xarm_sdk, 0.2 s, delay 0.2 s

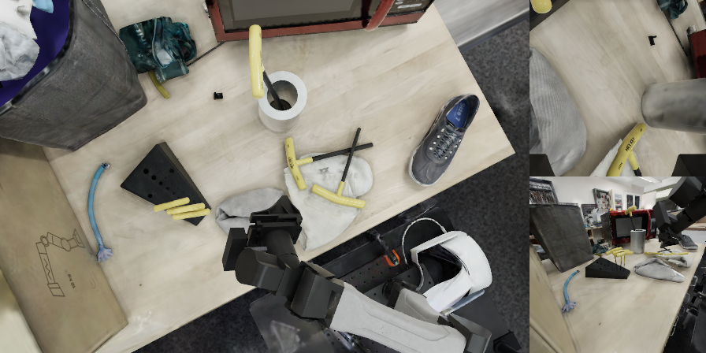R 343 158 115, 72 -10 -69, 54 -54 64, 33. Camera 388 178 896, 4 -2 -100, -46 -89 0
arm.set_servo_cartesian([343.2, 157.9, 114.5, 137.0, -19.7, 62.3])
arm.set_gripper_position(377)

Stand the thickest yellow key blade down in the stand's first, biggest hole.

arm.set_servo_cartesian([362.4, 102.9, 127.5, 152.3, -11.2, 70.7])
arm.set_gripper_position(382)
